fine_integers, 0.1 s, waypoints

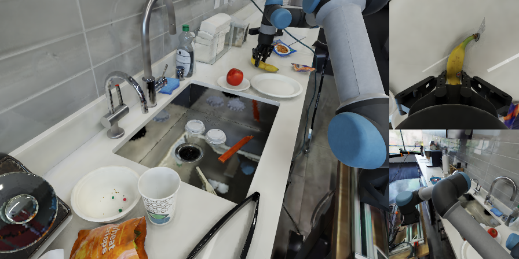R 522 -645 23, 0 0 -100, -49 -87 0, 35. Camera 292 603 512, 33 -72 -61, -89 -46 5
52186,-64524,2313,30380,-7989,70,3478

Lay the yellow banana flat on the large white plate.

52127,-64440,4715,30351,-8014,72,3473
